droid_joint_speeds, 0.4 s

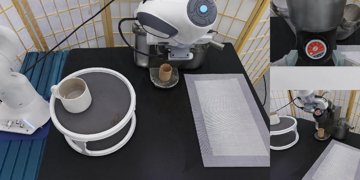R joints -3 8 3 -116 41 119 114, 577 102 300, 2 58 -82, 100 -3 0, 72. Camera 408 -444 785, 3 58 -81, 100 -5 0

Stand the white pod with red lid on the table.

[0.02, 0.03, 0.02, -0.02, 0.02, 0.06, -0.01, 0.00]
